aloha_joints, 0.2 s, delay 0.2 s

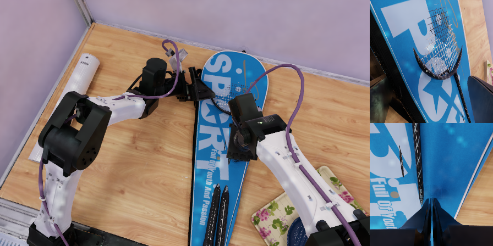R joints 31 121 94 -53 3 25, 353 -94 46, 18 3 -98, 9 -100 -1, 0. L joints -14 137 85 32 39 -44, 535 49 52, 56 -78 -27, -30 -50 81, 86. Camera 145 6 745, 36 10 -93, 28 -96 0
[-0.244, 2.398, 1.481, 0.559, 0.688, -0.772, 0.99, 0.533, 2.107, 1.638, -0.932, 0.059, 0.428, 0.00]

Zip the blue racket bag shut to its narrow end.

[-0.275, 2.315, 1.313, 0.657, 0.711, -0.764, 0.99, 0.527, 2.129, 1.629, -0.931, 0.059, 0.413, 0.00]
